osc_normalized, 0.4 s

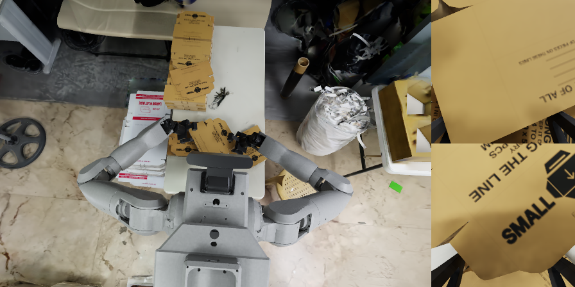R 430 -88 88, 10 52 -85, 99 -17 1, 79. L 475 172 94, 12 -53 -84, -98 -17 -3, 84. Camera -5 6 1470, 30 1 -95, 8 -100 1

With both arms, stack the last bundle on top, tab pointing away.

[-0.005, -0.027, -0.012, -0.055, 0.017, -0.004, -0.71, -0.006, 0.026, -0.033, -0.018, 0.012, 0.010, -0.75]
